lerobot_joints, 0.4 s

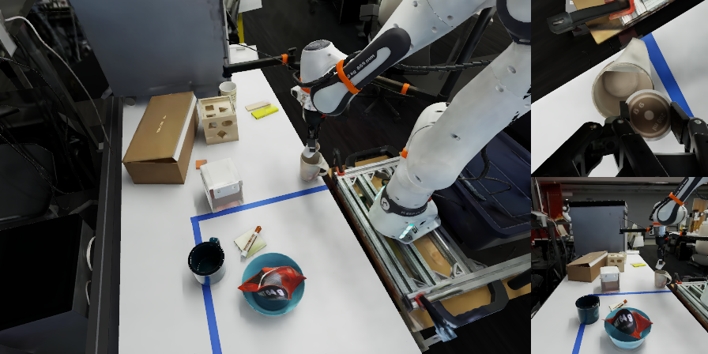R joints -43 -19 -17 -163 -10 139 -21, 164 -286 180, -8 7 -99, 50 86 2, 42. Camera 529 366 871, -18 -62 -76, -96 28 0
{"j1.pos": -43.2, "j2.pos": -18.7, "j3.pos": -17.4, "j4.pos": -162.7, "j5.pos": -10.3, "j6.pos": 139.3, "j7.pos": -21.4, "grip.pos": 47}

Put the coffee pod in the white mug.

{"j1.pos": -43.8, "j2.pos": -16.6, "j3.pos": -17.7, "j4.pos": -163.2, "j5.pos": -10.7, "j6.pos": 143.1, "j7.pos": -19.2, "grip.pos": 45}
